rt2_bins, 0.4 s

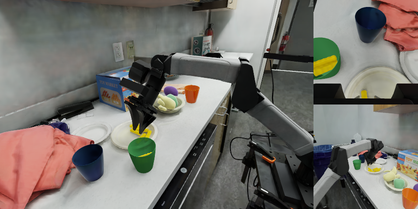R 537 94 53, 27 66 -70, 96 -27 11, 27. Camera 288 473 374, 37 -81 -45, -92 -39 -5

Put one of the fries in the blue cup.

0 129 130 120 126 131 129 164
